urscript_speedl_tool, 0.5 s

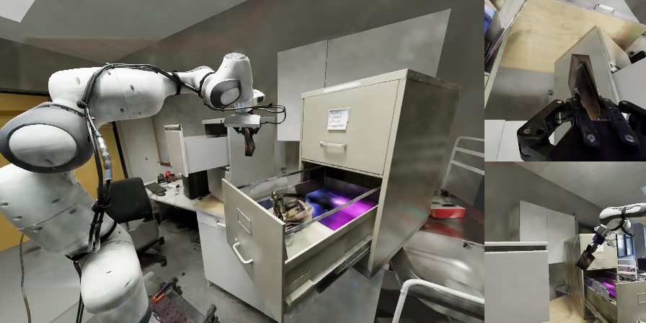R 27 63 749, 11 77 63, -97 -6 25, 21. Camera 639, -1 24 97, 100 5 0

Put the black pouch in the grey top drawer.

speedl(in_tool([-0.065, 0.099, 0.005, -0.11, -0.15, -0.19]), a=5)
rq_move(255)
